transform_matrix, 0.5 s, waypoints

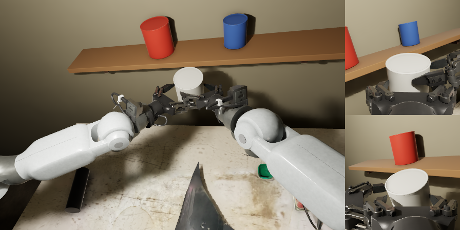R 704 -76 407, 74 63 -24, 60 -78 -18, 89. L 707 -45 397, 85 -48 -23, -52 -83 -17, 89. Camera 157 -210 894, 64 27 -72, 18 -96 -20
right matrix: 0.297 0.604 0.739 0.704 0.015 -0.777 0.629 -0.076 0.955 -0.176 -0.240 0.407; gripper: 0.089
left matrix: 0.109 -0.523 0.845 0.707 -0.267 -0.834 -0.482 -0.045 0.957 -0.173 -0.231 0.397; gripper: 0.089

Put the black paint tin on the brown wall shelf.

right matrix: 0.270 0.627 0.730 0.703 0.008 -0.760 0.650 -0.074 0.963 -0.170 -0.211 0.487
left matrix: 0.085 -0.536 0.840 0.702 -0.256 -0.826 -0.502 -0.066 0.963 -0.172 -0.208 0.473
